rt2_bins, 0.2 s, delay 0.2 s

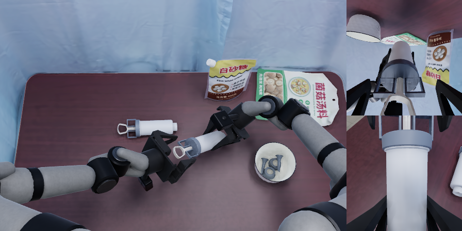R 385 -76 122, -41 69 -60, 86 51 0, 43. L 344 1 167, 44 -73 -52, 80 58 -13, 78. Camera 20 24 1166, 39 0 -92, 0 -100 0

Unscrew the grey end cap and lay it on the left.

0 128 128 128 128 128 128 255 127 129 129 128 128 128 65
